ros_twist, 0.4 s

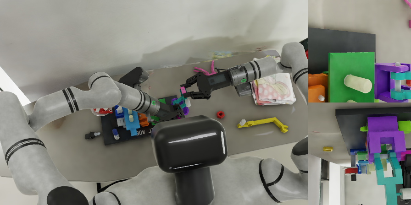R 329 -94 174, -2 98 -20, -100 -2 0, 24. L 287 -69 82, 0 -65 -76, 1 -76 65, 16. Camera -61 85 870, 47 -9 -88, -20 -98 0

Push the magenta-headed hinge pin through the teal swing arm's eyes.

right_twist: {linear: {x: 0.001, y: -0.043, z: -0.011}, angular: {x: -0.05, y: -0.01, z: 0.00}}
right_gripper: {position: 0.020}
left_twist: {linear: {x: -0.001, y: 0.001, z: 0.002}, angular: {x: 0.00, y: 0.00, z: 0.00}}
left_gripper: {position: 0.031}
